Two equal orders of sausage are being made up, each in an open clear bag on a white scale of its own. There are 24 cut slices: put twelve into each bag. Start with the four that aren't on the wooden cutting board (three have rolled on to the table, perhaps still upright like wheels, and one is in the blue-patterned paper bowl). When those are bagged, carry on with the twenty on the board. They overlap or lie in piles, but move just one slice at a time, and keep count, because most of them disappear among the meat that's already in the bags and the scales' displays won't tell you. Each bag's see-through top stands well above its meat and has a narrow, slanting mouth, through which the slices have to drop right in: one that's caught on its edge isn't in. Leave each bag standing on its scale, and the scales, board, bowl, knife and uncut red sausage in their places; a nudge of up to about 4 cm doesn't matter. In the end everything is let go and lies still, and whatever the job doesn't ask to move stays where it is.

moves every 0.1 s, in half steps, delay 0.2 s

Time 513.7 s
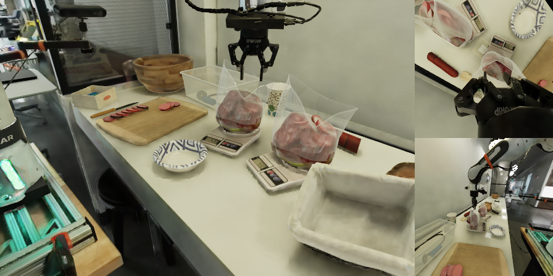C528 R530559440499600500404499527054e429445395

R496450505
R493400510
R463372538
R436362562
R390404604496506501500
R356448633494510499500
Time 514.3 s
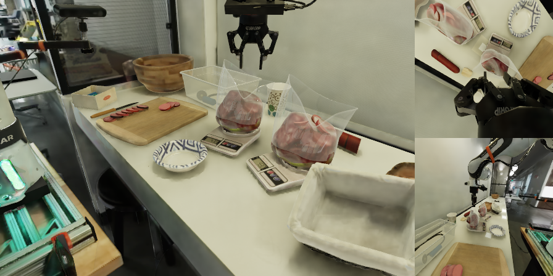C528 R528548444500600503403500526054e426442393

R339506636494516499500
R337544623496520498500
R354576598500526493500
R369596578501530492500
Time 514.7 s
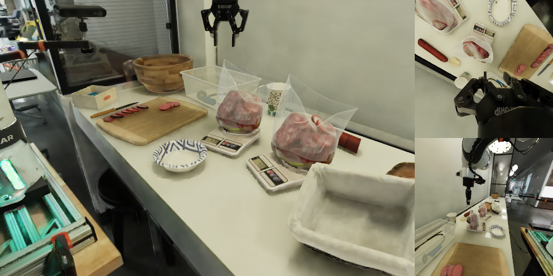C528 R508538465499600505404498528054e416437393

R377614562504532492506
R382624554506534491506
R383624553506534491508
R381622557506534491500
